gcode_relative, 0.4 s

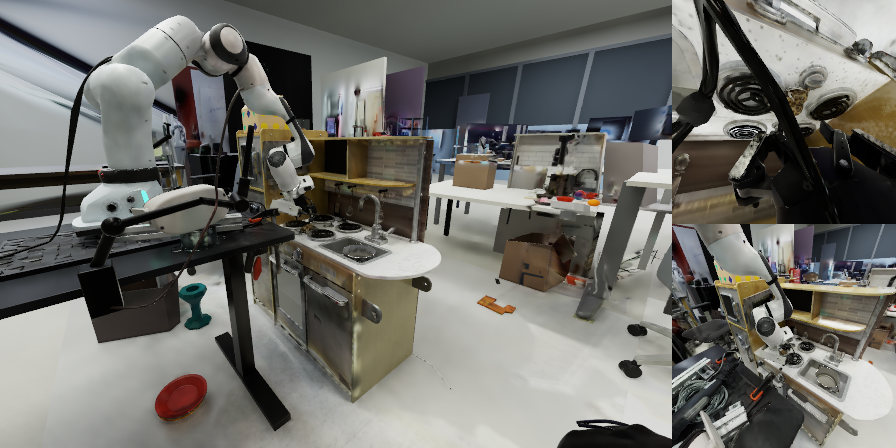R 593 46 79, 53 31 -79, -38 92 11, 68. Camera -49 -955 404, 60 74 -29, 78 -63 0

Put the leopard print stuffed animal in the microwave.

G91 G1 X2.7 Y-1.3 Z-10.0 A-1.3 B-0.8 C0.8 S67.3
